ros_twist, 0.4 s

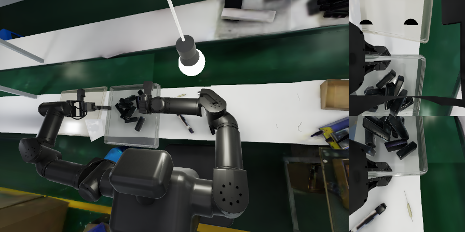R 373 185 39, 14 20 -97, 0 -98 -20, 16. L 373 549 42, 15 -25 -96, 0 -97 26, 16. Camera 153 -211 972, 17 28 -95, 4 -96 -28

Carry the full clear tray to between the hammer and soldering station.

right_twist: {linear: {x: 0.001, y: 0.001, z: 0.068}, angular: {x: 0.00, y: 0.00, z: 0.00}}
right_gripper: {position: 0.000}
left_twist: {linear: {x: 0.001, y: 0.000, z: 0.069}, angular: {x: 0.00, y: 0.00, z: 0.00}}
left_gripper: {position: 0.000}
